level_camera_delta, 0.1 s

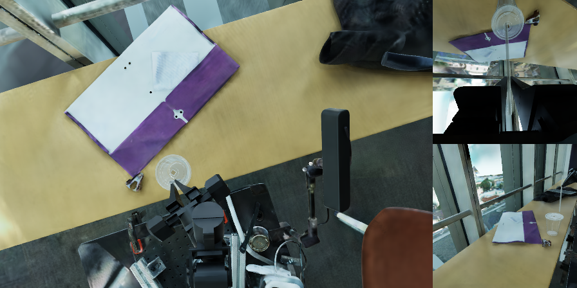R -83 849 -64, -45 64 63, -82 -1 -57, 4. Camera 1146, 1 100 3, 100 -1 0

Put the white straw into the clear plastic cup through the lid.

R497502502500500500496
